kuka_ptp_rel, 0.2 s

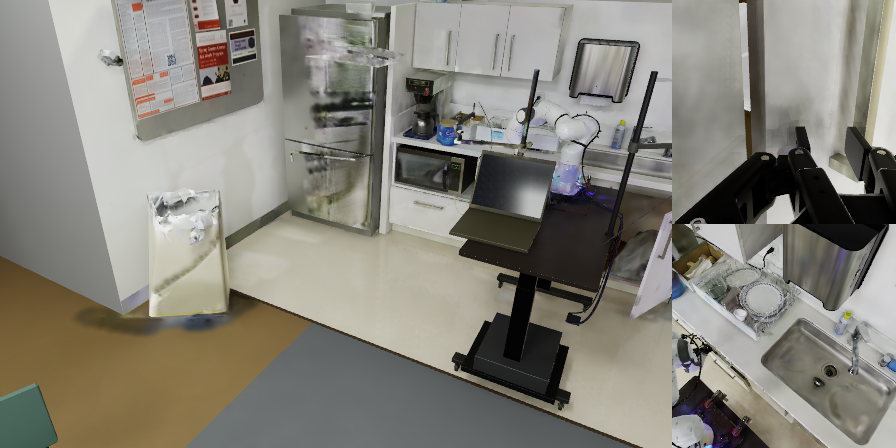R joints 53 77 8 -90 -114 129 70, 393 465 -238, 77 0 -64, -64 1 -77, 32. Camera -3036 -241 1180, 76 45 -46, 51 -86 0

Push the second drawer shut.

PTP_REL {A1 -0.18, A2 0.02, A3 0.18, A4 0.00, A5 -0.10, A6 -0.04, A7 -0.09}
GRIP(31.9)
